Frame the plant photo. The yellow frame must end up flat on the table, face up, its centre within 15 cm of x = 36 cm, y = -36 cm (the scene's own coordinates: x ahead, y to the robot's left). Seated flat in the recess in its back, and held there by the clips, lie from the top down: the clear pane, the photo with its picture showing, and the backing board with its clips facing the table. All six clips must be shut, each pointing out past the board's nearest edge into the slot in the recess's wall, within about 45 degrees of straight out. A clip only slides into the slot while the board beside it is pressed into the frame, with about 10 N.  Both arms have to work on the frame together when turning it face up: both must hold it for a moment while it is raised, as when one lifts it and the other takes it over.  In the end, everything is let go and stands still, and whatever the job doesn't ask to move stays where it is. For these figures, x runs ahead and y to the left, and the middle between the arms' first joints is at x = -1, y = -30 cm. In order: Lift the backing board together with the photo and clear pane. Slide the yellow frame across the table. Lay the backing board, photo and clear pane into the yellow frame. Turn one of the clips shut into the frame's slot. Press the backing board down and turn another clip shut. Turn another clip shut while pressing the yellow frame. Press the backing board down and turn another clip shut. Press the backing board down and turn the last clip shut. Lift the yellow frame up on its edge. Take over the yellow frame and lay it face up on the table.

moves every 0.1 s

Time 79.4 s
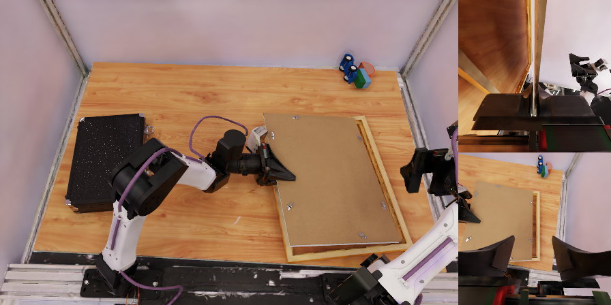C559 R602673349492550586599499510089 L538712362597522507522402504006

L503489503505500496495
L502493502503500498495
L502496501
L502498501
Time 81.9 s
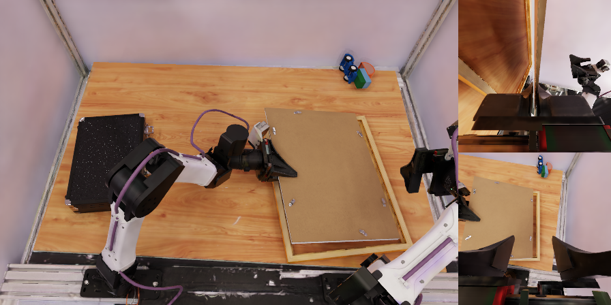C559 R602673349492550586599499510089 L539710363596525508525403502006

L500509500
L500508500
L500508499
L500508499
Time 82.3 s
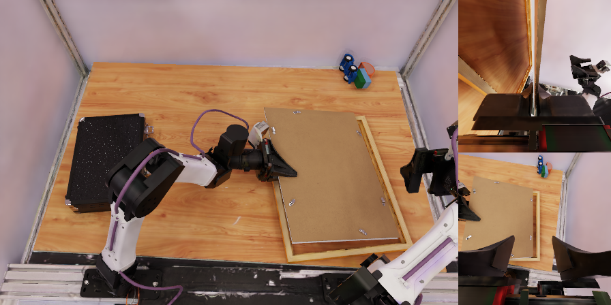C559 R602673349492550586599499510089 L539711363596525509525403502006

L500507499
L500507499
L500506499
L500503499
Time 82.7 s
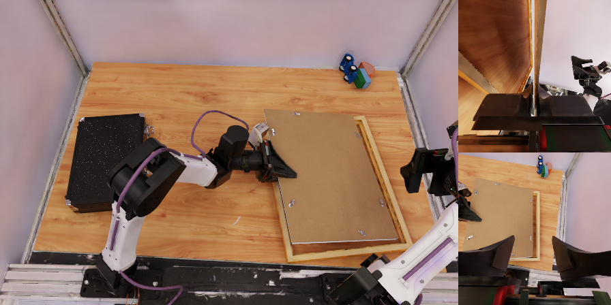C559 R602673349492550586599499510089 L539712363596527509526404503006

hold
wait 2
L501499497
L502499495
L503499494500501499495
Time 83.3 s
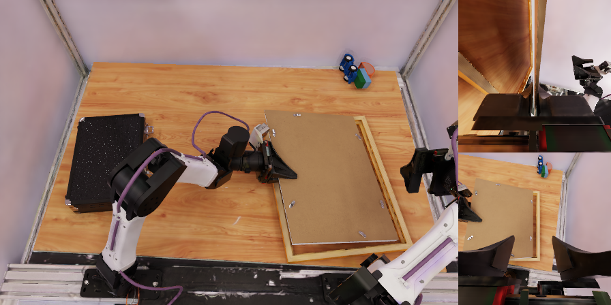C559 R602673349492550586599499510089 L539713363596527508527404503006

L503499493
L502499495
L500499498
hold
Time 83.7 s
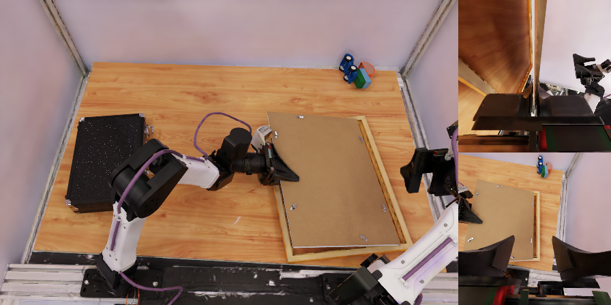C559 R602673349492550586599499510089 L540713361596527507527404502006

hold
hold
hold
hold
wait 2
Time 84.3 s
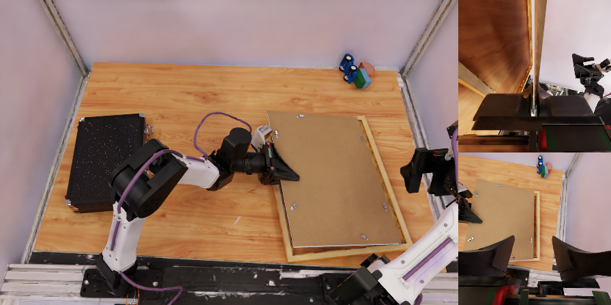C559 R602673349492550586599499510089 L540712361596526507526403501006

L498502499
L498502499
hold
hold
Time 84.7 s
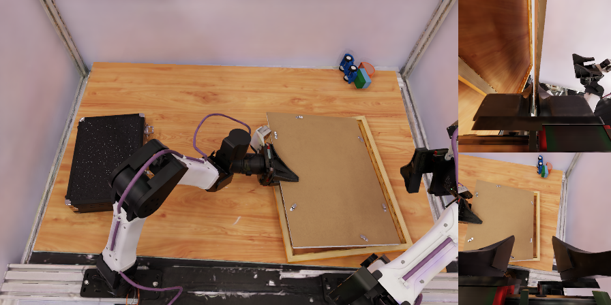C559 R602673349492550586599499510089 L540713361596526507526403502006

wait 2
L499499502
L498499504
L497499506
L497499506500499500495
L497499506
L498499504
L498499503
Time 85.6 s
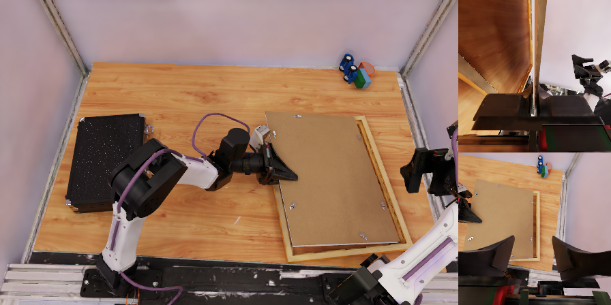C559 R602673349492550586599499510089 L539713362596526508526403503006

L499499502
L499499502
L499499502
hold
hold
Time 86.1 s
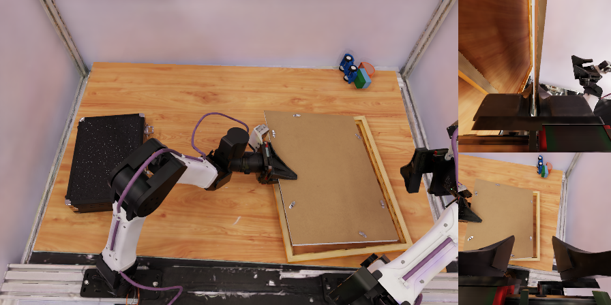C559 R602673349492550586599499510089 L539713363596526509526403503006

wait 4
L502499498
L503499496500502500495
L504499495
L504499493
L504498495
L503498496
L503498496
L503498496
L503498496
L503498497
L503499497
L503498497
L502498498
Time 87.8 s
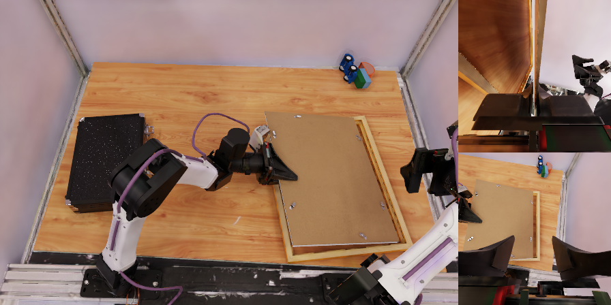C559 R602673349492550586599499510089 L539713362596526508526404503006

L501498499
hold
L500498501
L500498501
L500498501
L500498501
L500498501
L500498501
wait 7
L500500500502501500495
L500501500504502501495
L500501500506502501495
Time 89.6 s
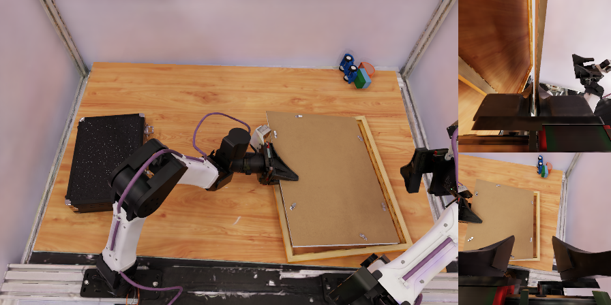C559 R602673349492550586599499510089 L540712362596526507526403501006

L499502499507502501495
L499503499507502501495
L499503499506502501495
L499503499504501501495
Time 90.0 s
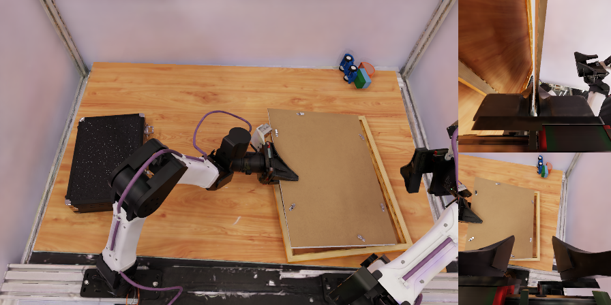C559 R602673349492550586599499510089 L540713362596526507526404496006

L499502499503501501495
L500502497
L501502496
L502501494501502500495
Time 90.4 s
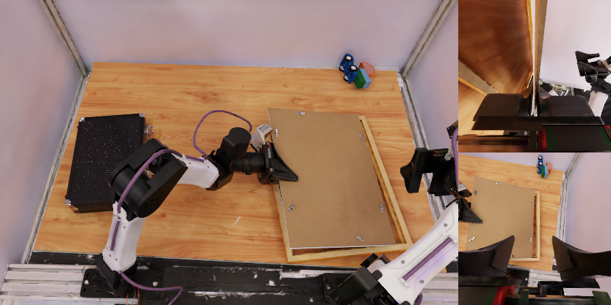C559 R602673349492550586599499510089 L540713362596526507527404494006

L504501492
L504501490
L505501489500503500495
L506508490
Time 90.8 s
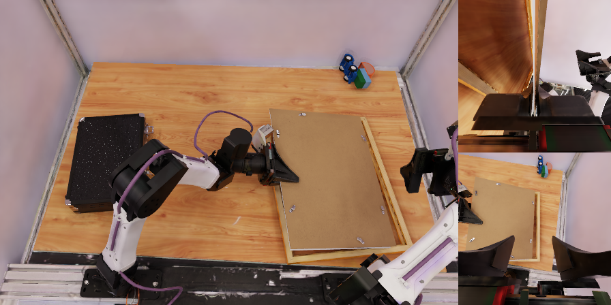C559 R602673349492550586599499510089 L540713361596526506527404494006

L507516491
L507520492499501500495
L508524493
L507525494497500500495
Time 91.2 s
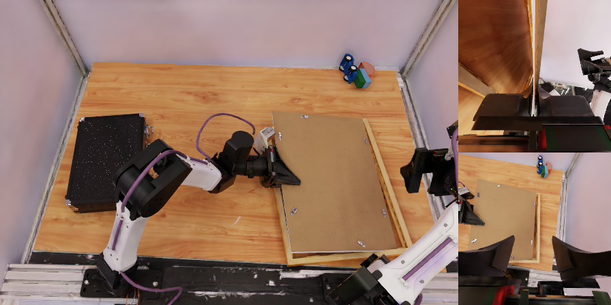C559 R602673349492550586599499510089 L541715360597526506526404493006

L507523495496499500495
L506521496495499501495
L505520496494498501495
L504520496494498501495
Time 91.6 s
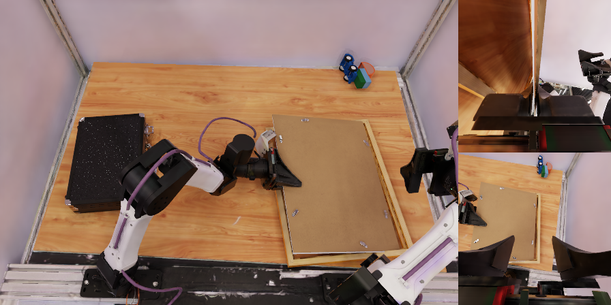C559 R602673349492550586599499510089 L543717359597524505525403496006

L503519496494498501495
L502518496494498501495
L501517497494498501495
L502517497496498501495
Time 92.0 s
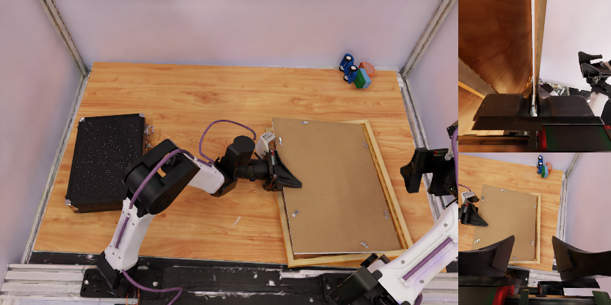C559 R602673349492550586599499510089 L543719359597524505524403499006

L503517497496498500495
L506515499497498500495
L508514501498498500495
L508512502
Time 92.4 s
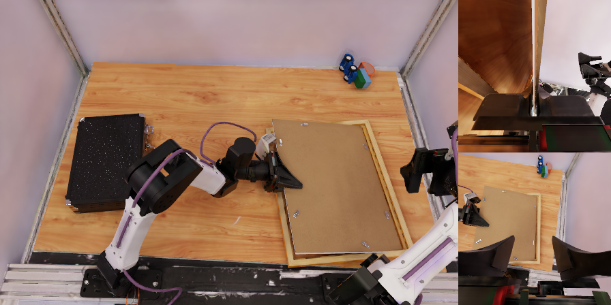C559 R602673349492550586599499510089 L544720359597524505524403501006

L508508504
L507505505499498499495
L505506504
L504509503498498500495
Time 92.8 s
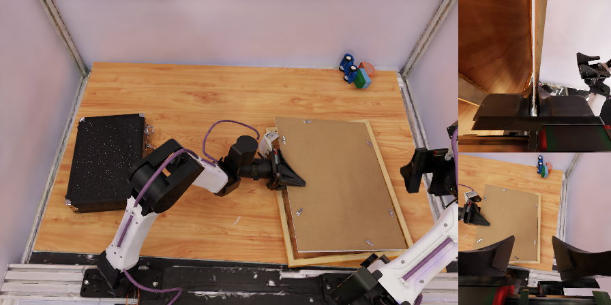C559 R602673349492550586599499510089 L545719360597522505522402500006

L502511502498498501495
L502511502498498501495
L502510501498498501495
L502510502498498501495
L501510501498498501495
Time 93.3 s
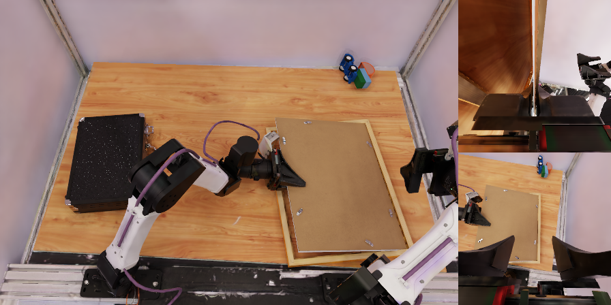C559 R602673349492550586599499510089 L546720360597523505523403501006

L501508501498498501495
L501503501
L500502501
L499503502
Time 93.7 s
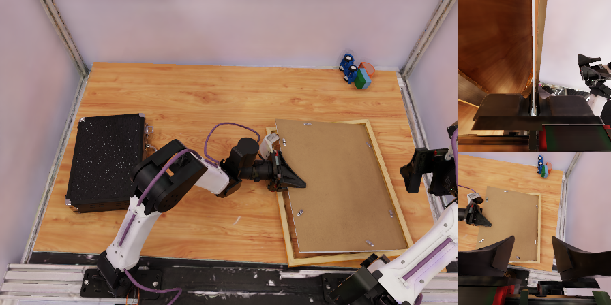C559 R602673349492550586599499510089 L546721360597522505522403502006

L499503502
L499503502
L499503501
L499503501
L499503501
L499502501
L499502501
L499502500
L499502500
L499502500
L499502500
L499502500
L499502500
L499502500
L498506499499500503495
L498510499498500505495
L498509498497500506514
L498508499497499507513
L499507498496500513526
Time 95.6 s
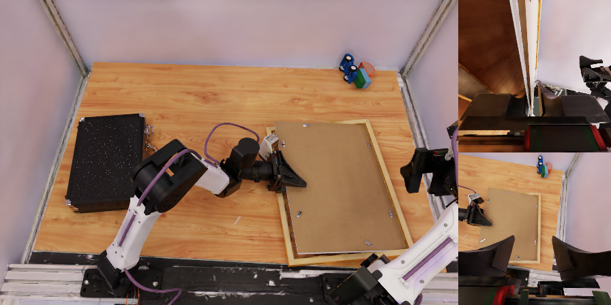C559 R602673349492550586599499510089 L546722360597524506524403503017

L500505498496500519515
L501501497496501524525
L501496495498502527516
L500496492498503528525
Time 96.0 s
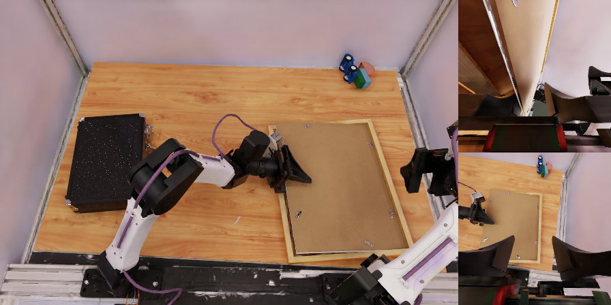C559 R602673349492550586599499510089 L547724363591541507540409508047

L497502490497503530515
L493510487496503532521
L489514485495503534511
L486518484495503534509
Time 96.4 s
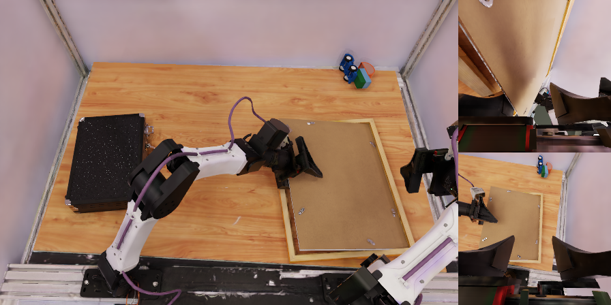C559 R602673349492550586599499510089 L551720364578562508561421507072

L482527483493503536500
L472533481492503534500
L462535479491503533500
L455529477491504528500
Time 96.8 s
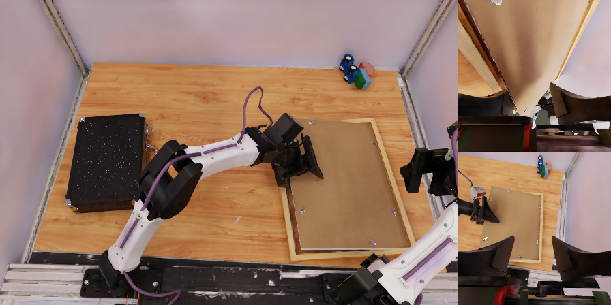C559 R602673349492550586599499510089 L550722364564576509576435508074

L456520478492504523500
L458513480493505517500
L459508481494505512500
L459503480494505509500
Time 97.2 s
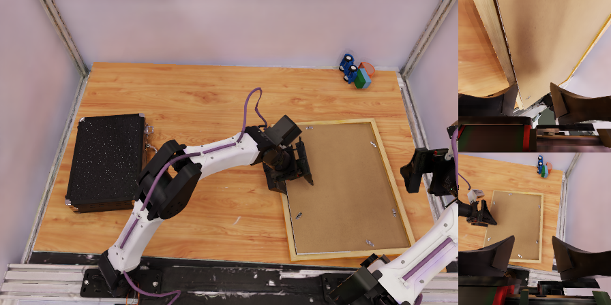C559 R602673349492550586599499510089 L543726362553585507584447509074

L455501480494504509500
L453496479493504510500
L455490479493504509500
L461472481496505504481
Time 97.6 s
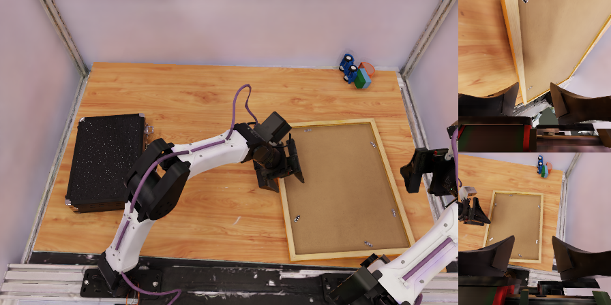C559 R602673349492550586599499510089 L536723362552585508585448510071

L465456485499505500481
L471465485498505500486
L476481482496506502500
L480502478493506505500
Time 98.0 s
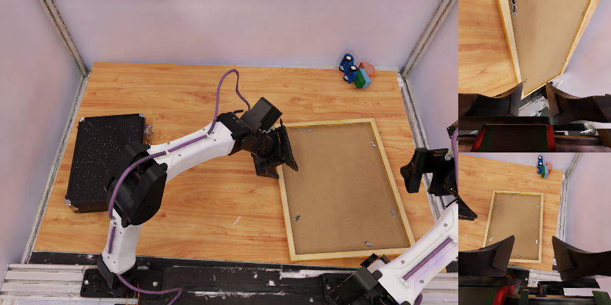C559 R602673349492550586599499510089 L532709365557581514581442507055

L481514476491506508500
L481515476491506508500
L481515476491506508500
L483514479491505507500
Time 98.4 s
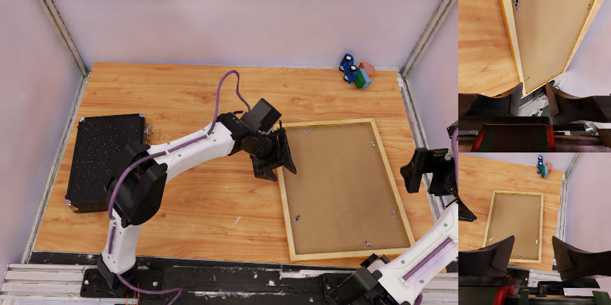C559 R602673349492550586599499510089 L531711362555583510583444506055

L485510483493503506500
L490505489495502504500
L493502494497501502500
L496499497
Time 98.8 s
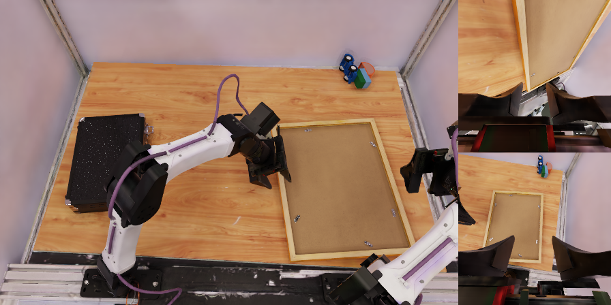C559 R602673349492550586599499510089 L528713359552585504585448506055

L498498500
L500497501
L501496502
L502497502
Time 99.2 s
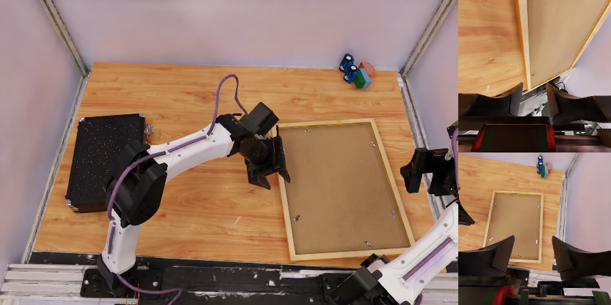C559 R602673349492550586599499510089 L527713358552586503585448506055

L501498502
L501499502
L501499502
L501499501
L502499501
L502499501
L502499501
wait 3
R497503504498501502500 L493495501502499499500
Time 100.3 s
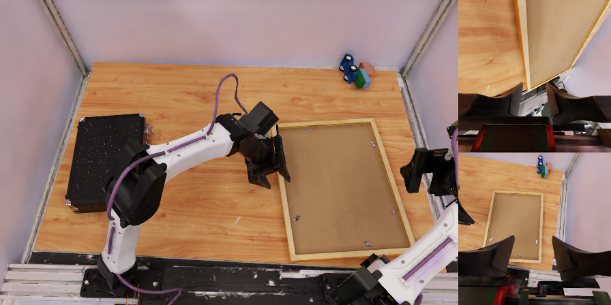C559 R602673349492550586599499510089 L527713359552585504585448506055

R495506507496503503500 L484491501504498498500
R492510512493506506490 L470485500507497496500
R492513516491509507490 L462480502510496495500
R493516518490512509492 L459478505512496494500
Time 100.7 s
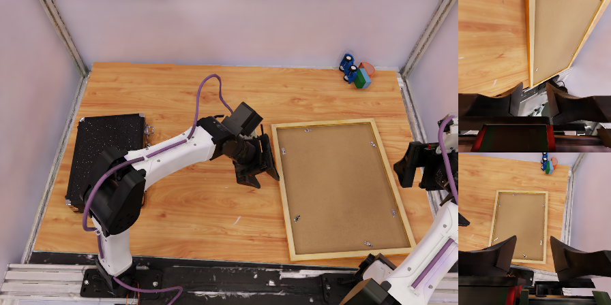C559 R598675351489553584599504510080 L520709358554583508583445507055

R499513514492511507500 L472484506510498495500
R501514514492513507490 L473488506510498496500
R501514515491513507491 L471491505510499497500
R495515518490513508493 L462491502510498497500
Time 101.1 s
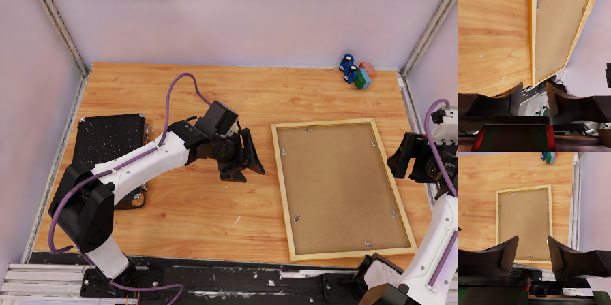C559 R595680356490561578599514502070 L508702359560578519579439505055

R498512515492511506500 L470489504509499497500
R499511516493512506490 L471486504510499496500
R498509516493513506491 L471487503510500496500
R494511520492513507494 L464490500509499496500
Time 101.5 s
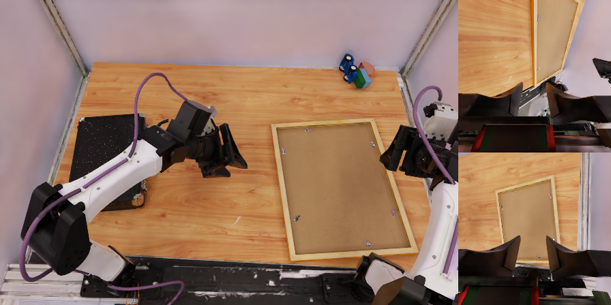C559 R593684359490567573597521493061 L499696360562573529575434503055

R496508517494511505500 L471491500507500497500
R498505518495511505491 L473488501509501496500
R498503519495512505491 L472489500509502496500
R494504522494512506493 L464490500508500496500
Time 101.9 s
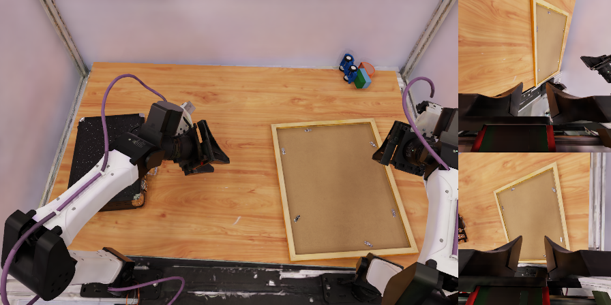C559 R589690363489575566594529482052 L487690361565566539571430499055

R496501520496510504500 L472491500507501497500
R496500520497510504490 L473489498507502497500
R496499521496511504490 L472492496506503497500
R493501524495511505493 L465493496506501497500
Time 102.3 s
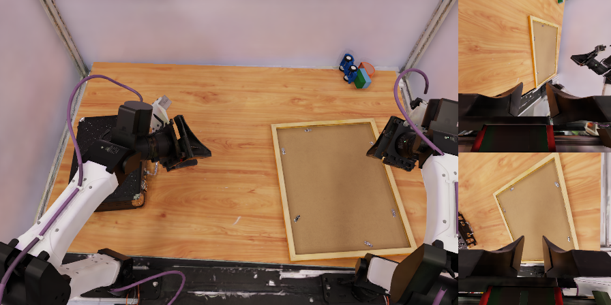C559 R586693368489579560590534472043 L476683362567557548567426495055

R495500521496509504500 L472496496505502498500
R495502520496510505491 L474494494505503498495
R494502520496511505491 L473495493504504497495
R491503523494511506493 L466493494505502496500
